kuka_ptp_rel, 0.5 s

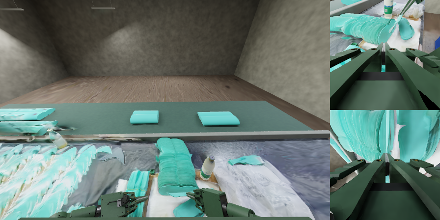R joints 96 -68 21 128 -5 -74 -28, 335 -131 99, 45 46 -77, -84 -7 -53, 0. L joints -56 -69 140 -139 -3 49 20, 318 108 98, 36 -73 -58, -90 -44 0, 0. Torso joints 252. Base. Camera 107 -1 799, 83 0 -55, 0 -100 0

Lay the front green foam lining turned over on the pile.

R: PTP_REL {A1 -23.47, A2 14.08, A3 1.47, A4 -8.64, A5 -42.84, A6 32.78, A7 16.02}
L: PTP_REL {A1 -0.11, A2 0.31, A3 0.20, A4 0.04, A5 0.18, A6 -0.22, A7 -0.40}
